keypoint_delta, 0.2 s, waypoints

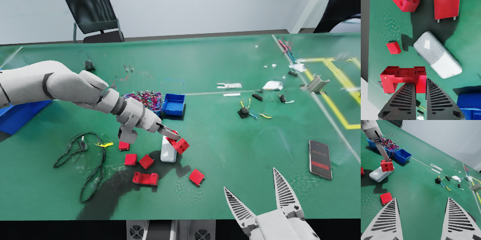R 161 408 60, 4 63 77, 88 -39 27, 119. L -47 530 259, 63 78 -2, -52 44 73, 26. Camera 630, -4 85 53, 100 5 0

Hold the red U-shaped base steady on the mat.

L507499496527477489494503521
